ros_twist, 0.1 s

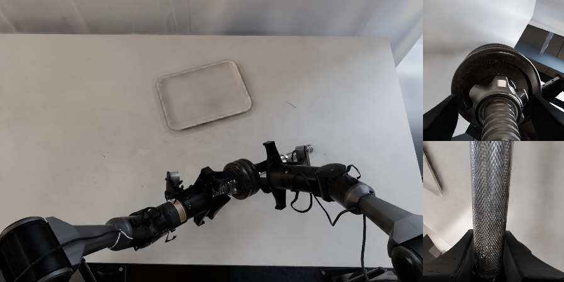R 266 -74 103, 31 65 -70, -81 -21 -55, 25. L 220 -4 139, 49 -77 -41, 50 -13 85, 66. Camera -14 21 930, 41 1 -91, 1 -100 -1

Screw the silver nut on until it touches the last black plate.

right_twist: {linear: {x: 0.000, y: 0.000, z: 0.000}, angular: {x: 0.00, y: 0.00, z: 0.00}}
right_gripper: {position: 0.000}
left_twist: {linear: {x: -0.006, y: 0.003, z: -0.009}, angular: {x: 0.07, y: 0.01, z: -0.03}}
left_gripper: {position: 0.058}
